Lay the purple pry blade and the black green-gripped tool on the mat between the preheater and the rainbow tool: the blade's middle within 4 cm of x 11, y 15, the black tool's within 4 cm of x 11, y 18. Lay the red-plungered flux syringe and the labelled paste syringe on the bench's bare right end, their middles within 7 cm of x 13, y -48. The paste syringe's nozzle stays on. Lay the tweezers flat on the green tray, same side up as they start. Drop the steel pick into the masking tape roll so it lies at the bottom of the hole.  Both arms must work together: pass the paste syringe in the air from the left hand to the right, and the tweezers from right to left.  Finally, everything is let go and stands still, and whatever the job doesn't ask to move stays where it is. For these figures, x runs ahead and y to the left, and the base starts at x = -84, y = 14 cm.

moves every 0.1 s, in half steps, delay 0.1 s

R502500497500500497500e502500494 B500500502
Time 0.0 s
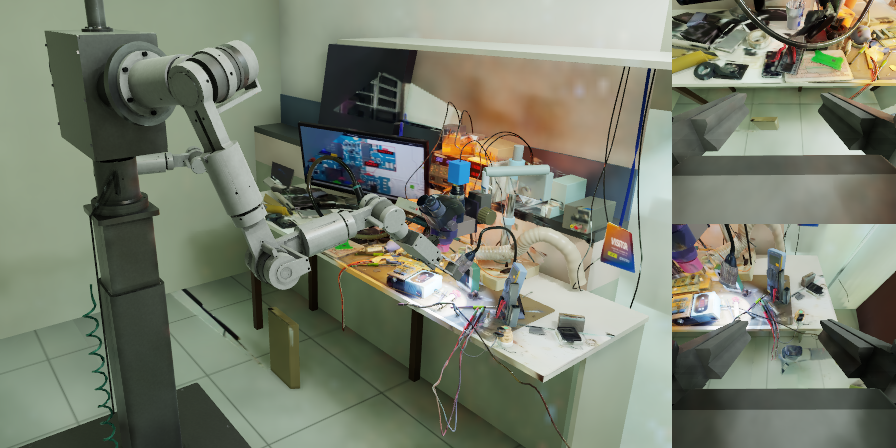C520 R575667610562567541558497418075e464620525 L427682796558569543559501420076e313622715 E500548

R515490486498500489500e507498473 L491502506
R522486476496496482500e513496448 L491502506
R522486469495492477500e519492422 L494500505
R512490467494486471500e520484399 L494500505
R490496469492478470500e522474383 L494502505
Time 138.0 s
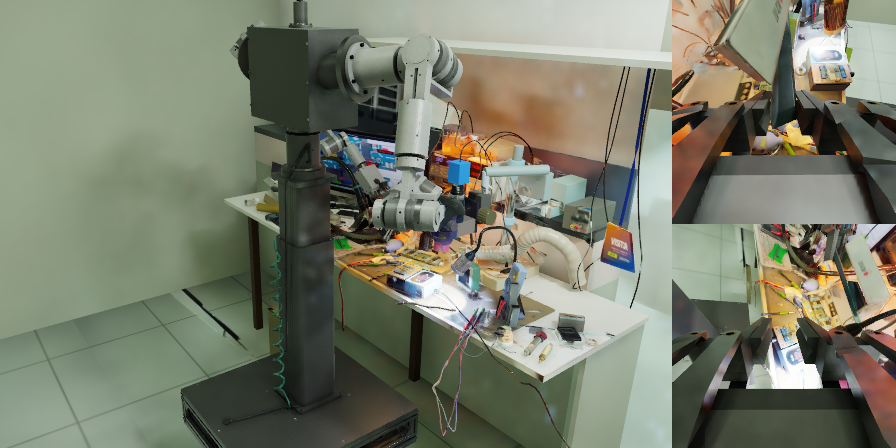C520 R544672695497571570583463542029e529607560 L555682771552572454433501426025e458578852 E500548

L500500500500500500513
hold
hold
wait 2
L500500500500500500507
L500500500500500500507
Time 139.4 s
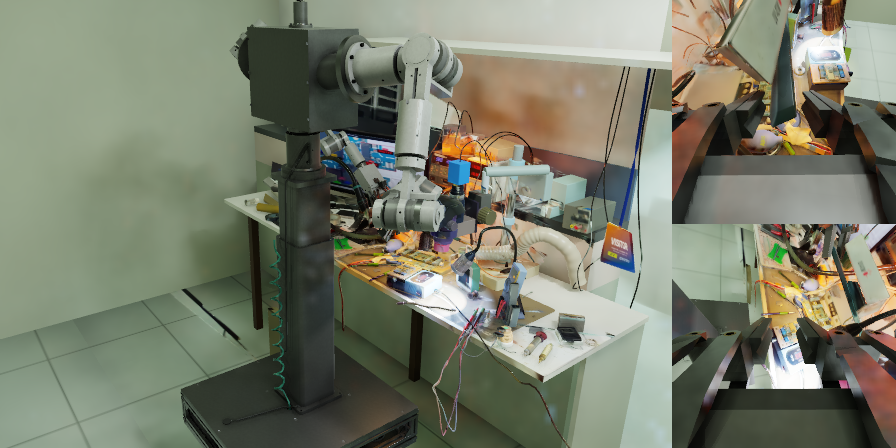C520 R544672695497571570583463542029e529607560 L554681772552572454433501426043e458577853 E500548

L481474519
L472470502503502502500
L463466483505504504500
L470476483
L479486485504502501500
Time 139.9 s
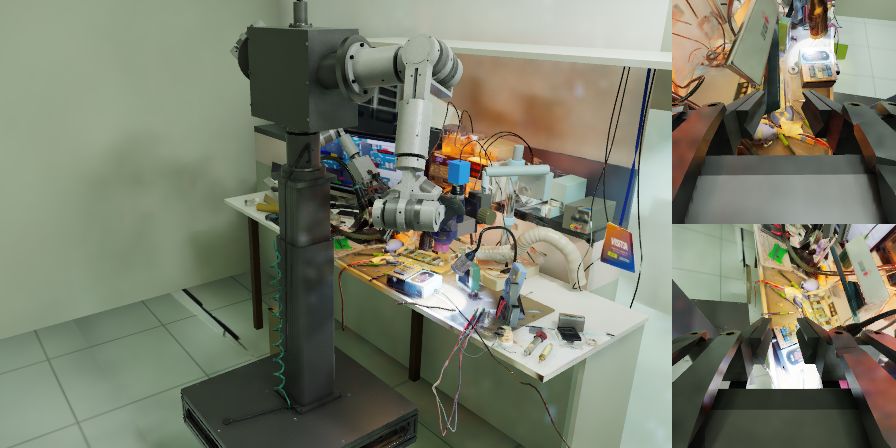C520 R544672695497571570583463542029e529607560 L546674771550574454431501428043e455571857 E500548

L480488483
L485488484503502502500
L482490484503504502500e508490503
L483488485
L485488487502502501500
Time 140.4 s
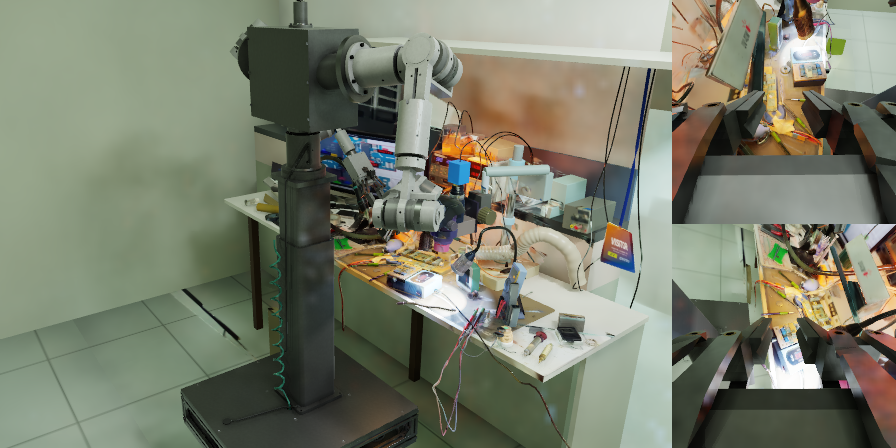C520 R544672695497571570583463542029e529607560 L541671767548576455429503429043e454571858 E500548

L485488487503502502500
L487490488
L487492488502502501500
L488492489
L491492491502502501500
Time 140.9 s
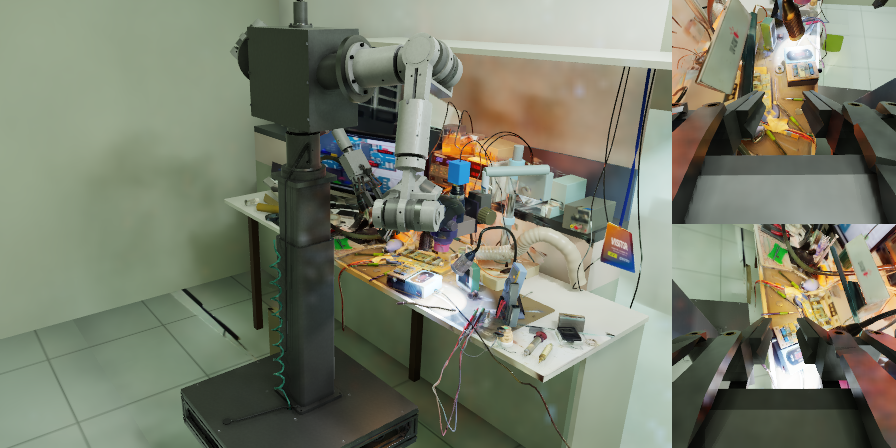C520 R544672695497571570583463542029e529607560 L537668764546577456428503431043e455570858 E500548

L491494491
L494494491
L493494492502500501500
L494496495
L494496495
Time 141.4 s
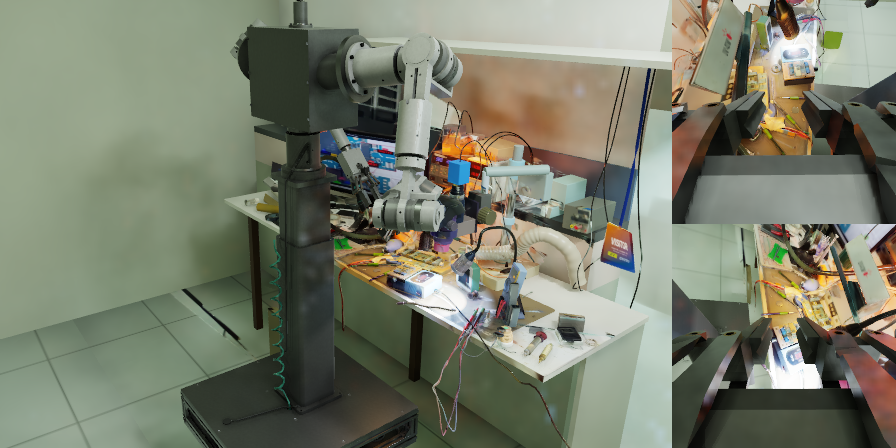C520 R544672695497571570583463542029e529607560 L535667762545578457427503431043e455570858 E500548

L495496494502502501500
L496496495
L498496496e494508498
L495498496e491510499
L494498495
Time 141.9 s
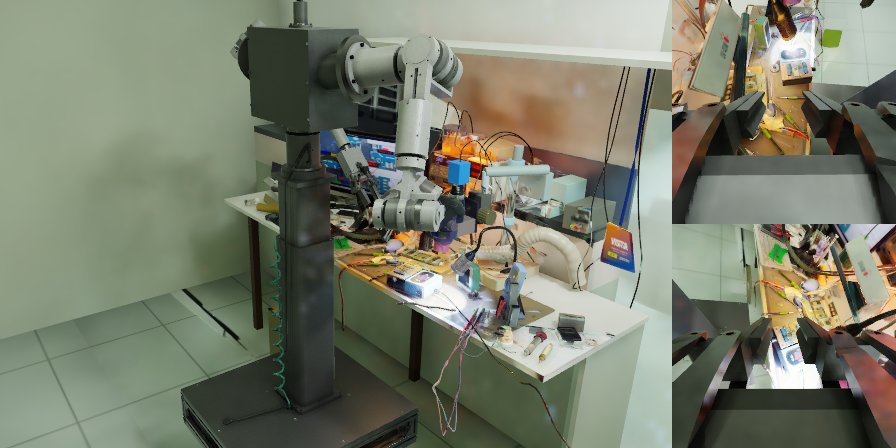C520 R544672695497571570583463542029e529607560 L534666761544579457427504432043e455570858 E500548

L495496496
L498496496
L498498496502500501500
L495498496
L495498496
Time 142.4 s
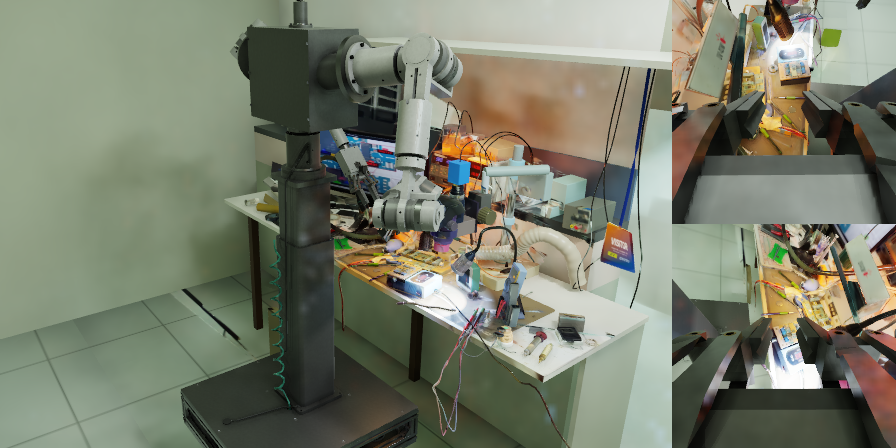C520 R544672695497571570583463542029e529607560 L533665760544579457427504432043e455571858 E500548

L497498498
L497496498500502500500
L496496495
L498498496e495510496
Le495510496
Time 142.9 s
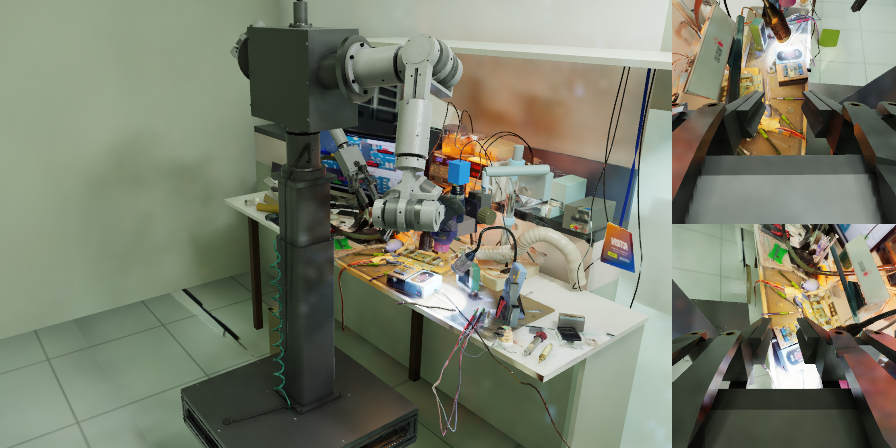C520 R544672695497571570583463542029e529607560 L532664758543579457426504433043e455571858 E500548

hold
hold
hold
L502510501503500502500e508502496
L502536501508504506500e523512485
L502570497513508509500e541522471
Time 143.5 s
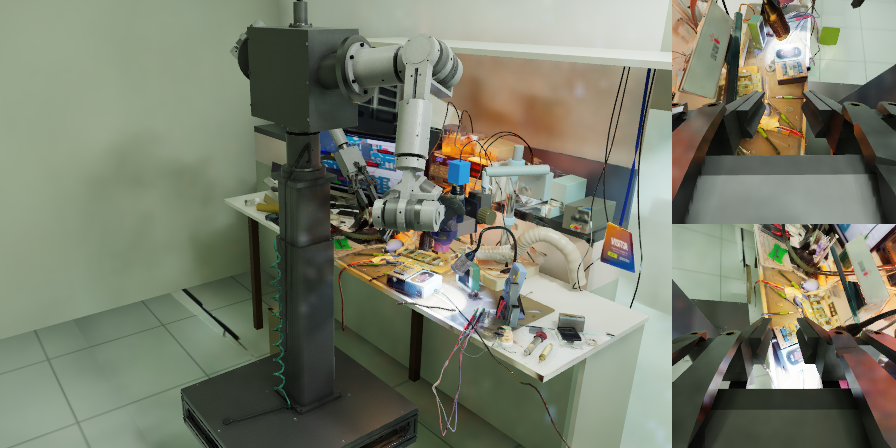C520 R544672695497571570583463542029e529607560 L531666758542581458426504433043e457573856 E500548

L502598494518512513500e560530455
L500614490521518515500e572534439
L499624487524520518500e583536424
L501622486529522518500e589534409
L502610487529524518500e587528398
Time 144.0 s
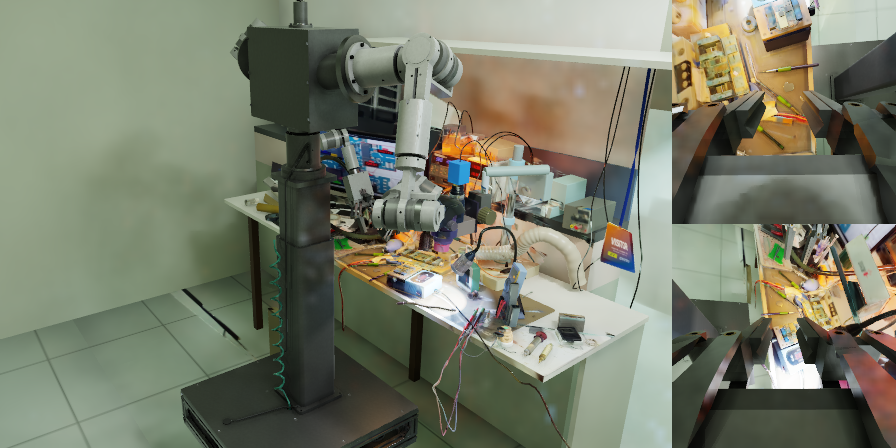C520 R544672695497571570583463542029e529607560 L532699757522594473414506449043e476581838 E500548

L506594485527526517500e582522392
L511576478525526516500e576516382
L514556478524524515500e567508385
L519538477521520513500e556502390
L520522470516518509500e543498400
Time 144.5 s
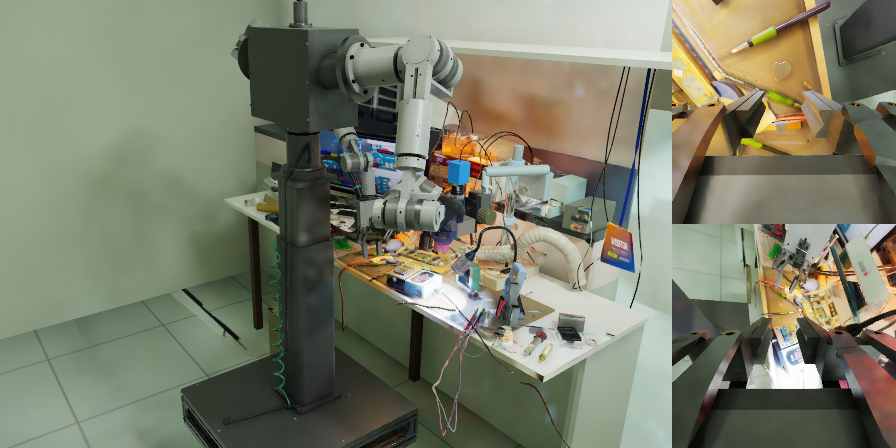C520 R544672695497571570583463542029e529607560 L534717754505600492405502470043e493585812 E500548

L519510474511514505500e530496418
L516502475508510503500e522496437
L511500485506506502500e511496461
L504500495e505500484
hold
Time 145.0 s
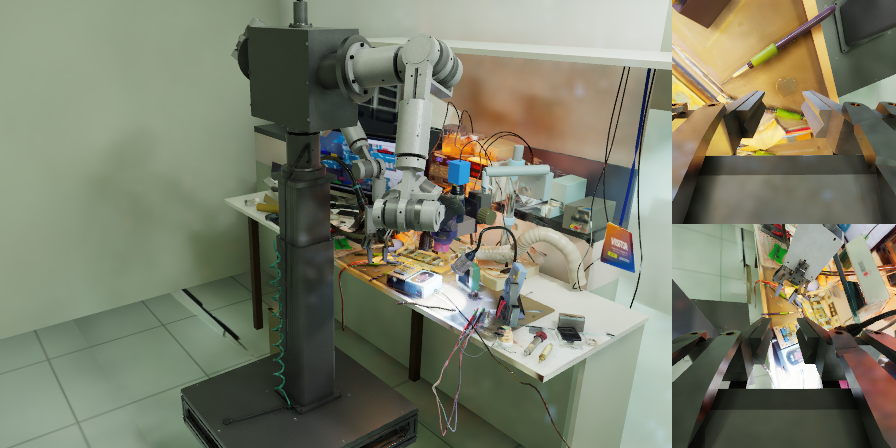C520 R544672695497571570583463542029e529607560 L538719748500600500402500480043e500584795 E500548

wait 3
L498502499
L497504498
L498504496
L498506496
L497504498
L497504498
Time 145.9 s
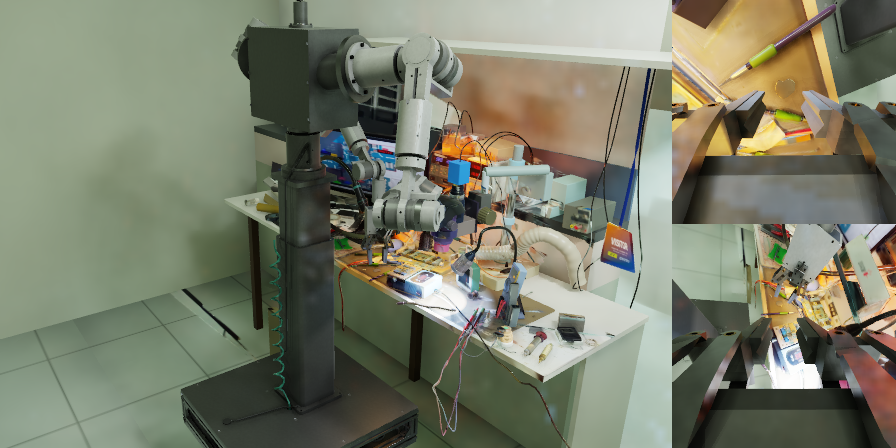C520 R544672695497571570583463542029e529607560 L538720748500600501402500480043e500585793 E500548

L500506497
L500506497
L498506496
L497506498
L497504498
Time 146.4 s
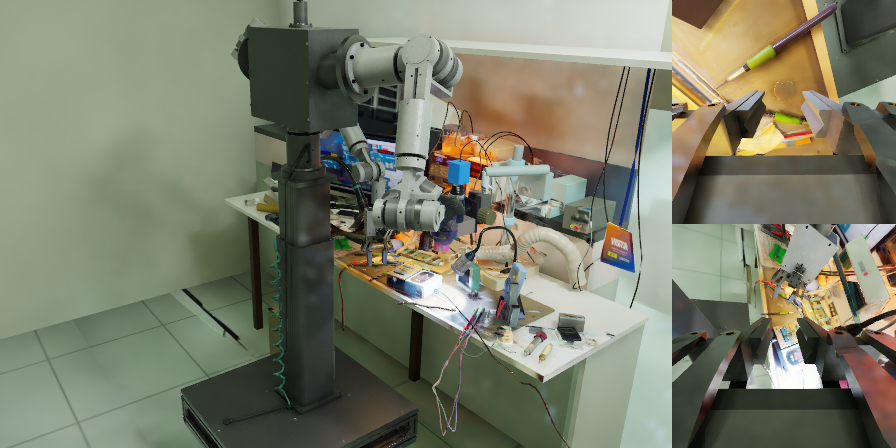C520 R544672695497571570583463542029e529607560 L537721747500600501402501480043e500586792 E500548

L500504497
L500506497
L500506497
L500506497
L500506497
